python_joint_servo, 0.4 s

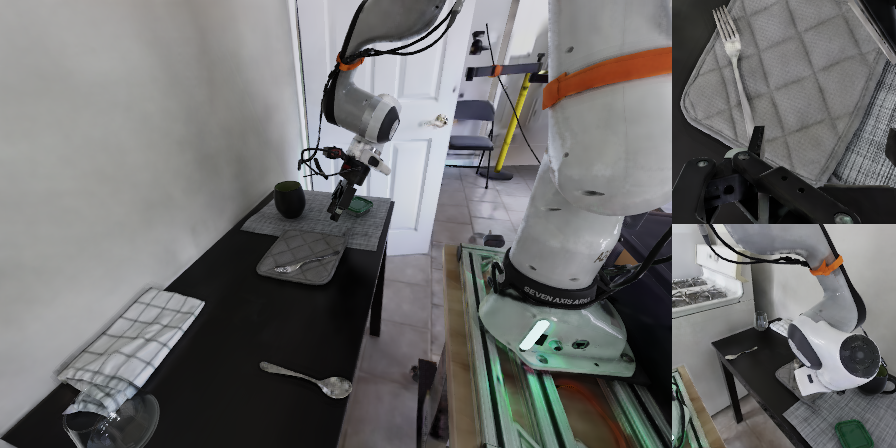R joints -16 18 -21 -136 65 133 67, 442 -204 81, 37 46 -81, 43 -86 -29, 84. Camera 212 417 479, 28 -80 -54, -95 -30 -4
arm.servo_j([-0.284, 0.310, -0.359, -2.377, 1.137, 2.324, 1.175])
arm.gripper.move(0.084)

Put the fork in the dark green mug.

arm.servo_j([-0.137, 0.264, -0.178, -2.538, 1.502, 2.617, 0.673])
arm.gripper.move(0.083)
